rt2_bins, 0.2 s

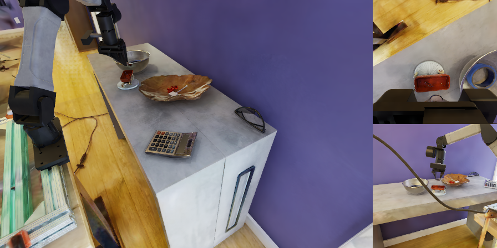R 349 334 112, 1 12 -99, 51 85 11, 27. Camera 118 -530 433, 41 65 -64, 83 -56 -4

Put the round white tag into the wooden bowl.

0 128 128 128 128 128 128 176
